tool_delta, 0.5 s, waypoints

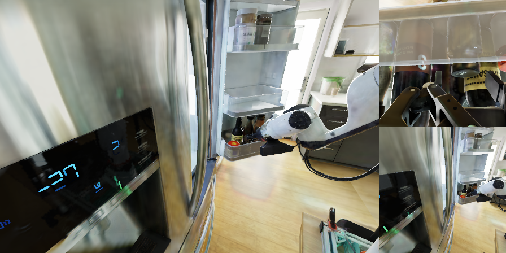R 331 440 735, -12 65 75, -99 1 -17, 59. Camera 607, -1 43 90, 100 3 0

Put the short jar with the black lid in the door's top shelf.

R497505537499501500499
